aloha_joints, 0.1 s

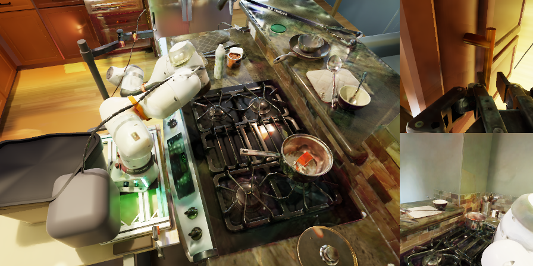R joints 24 76 64 -128 -122 94 63, 83 531 73, 53 22 -82, -84 -1 -54, 21. Camera 144 -530 1105, 12 58 -80, 98 -20 0
[0.420, 1.322, 1.116, -2.226, -2.125, 1.645, 1.094, 0.23]

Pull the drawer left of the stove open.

[0.414, 1.354, 1.129, -2.222, -2.106, 1.679, 1.092, 0.23]
